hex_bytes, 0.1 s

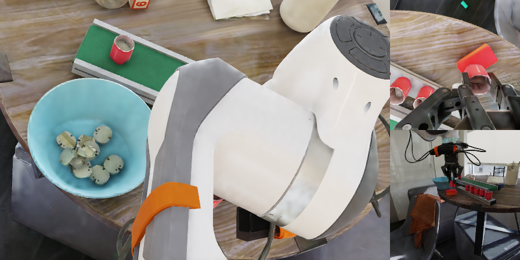R 234 630 243, 0 100 -3, -97 -1 -24, 30. Camera 711, 28 85 45, 95 -31 0

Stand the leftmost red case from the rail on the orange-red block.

80B80782380B7F9803FF5
